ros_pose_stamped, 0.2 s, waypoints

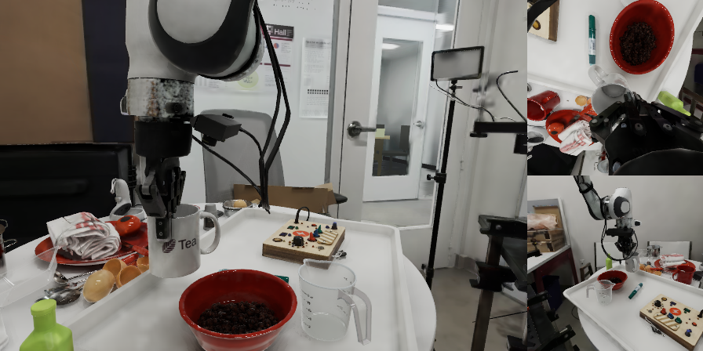R 660 131 142, 1 1 -100, -34 94 0, 5. Camera 348 474 310, 40 -90 -18, -91 -41 2
pose: {position: {x: 0.6595, y: 0.1307, z: 0.1418}, orientation: {x: -0.173, y: 0.985, z: 0.003, w: 0.005}}
gripper: {position: 0.0054}

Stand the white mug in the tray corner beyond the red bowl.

pose: {position: {x: 0.6601, y: 0.1663, z: 0.1610}, orientation: {x: -0.255, y: 0.967, z: -0.001, w: -0.003}}
gripper: {position: 0.0003}
